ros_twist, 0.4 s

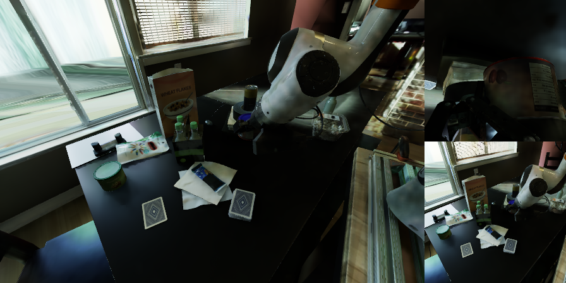R 452 -41 141, 49 -47 -74, 68 74 -2, 83. Camera 249 431 463, 51 -63 -59, -80 -60 -4

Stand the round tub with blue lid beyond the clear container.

twist: {linear: {x: -0.039, y: -0.142, z: 0.011}, angular: {x: 0.00, y: 0.00, z: -0.28}}
gripper: {position: 0.060}
